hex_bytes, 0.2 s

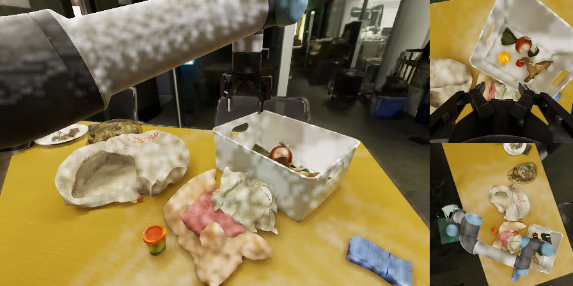R 80 211 588, 0 100 0, 93 0 -36, 80. Camera 470, -1 48 88, 100 3 0

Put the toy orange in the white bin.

80180380C800800800101
